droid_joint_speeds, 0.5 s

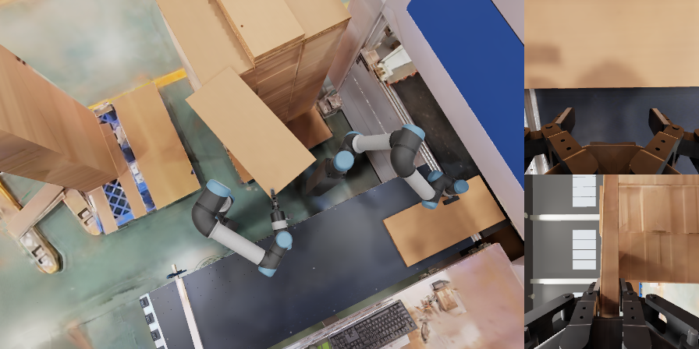R joints -274 -87 97 -11 -42 -90, 19 -52 415, -97 22 0, 0 0 -100, 18. L joints -25 -62 98 -126 -90 38, 419 924 61, 0 0 -100, -3 -100 0, 85. Camera 196 -194 1941, -18 8 -98, 42 91 0

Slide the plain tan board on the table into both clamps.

[0.00, 0.00, 0.00, 0.00, 0.00, 0.00, 1.00, 0.00, 0.03, 0.02, -0.05, 0.00, 0.01, 0.00]
